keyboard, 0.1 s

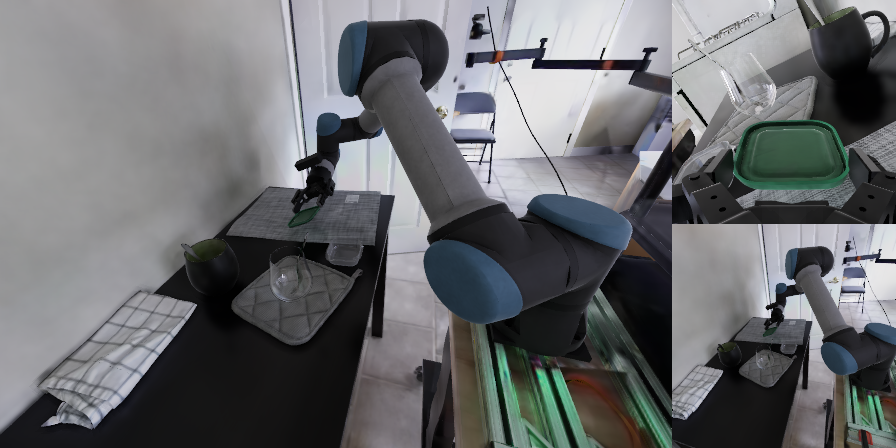R -106 398 716, -23 25 -94, -86 41 32, 82. Camera 467, -3 54 84, 100 6 0

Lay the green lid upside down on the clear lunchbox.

> d8 r6 s8 k3 e2 l11 x10
